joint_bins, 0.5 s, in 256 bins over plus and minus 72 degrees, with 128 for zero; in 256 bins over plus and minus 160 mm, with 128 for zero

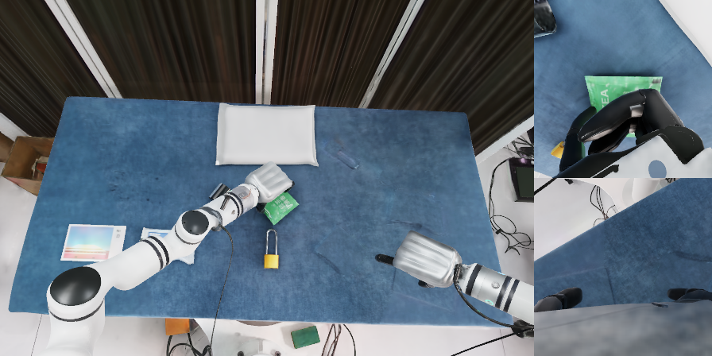R joints 60 -59 -40 -86 -104 76 6, 317 -275 123, -23 12 -97, 47 88 0, 87, tips -22 77 136, -30 150 143, -33 83 89, -45 83 72, -61 80 64. L joints -64 -108 -40 -48 17 0 94, 499 2 23, -17 -15 -97, 70 -72 -1, 71, tips 4 83 133, 16 142 146, 23 84 90, 37 81 75, 53 79 68. Camera 199 32 885, 39 -1 -92, 4 -100 3

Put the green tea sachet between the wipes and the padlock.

128 128 128 128 128 128 128 228 128 128 128 128 128 128 128 128 128 128 128 128 128 128 128 157 130 137 58 125 215 119 65 128 128 128 128 128 128 128 128 128 128 128 128 128 128 128
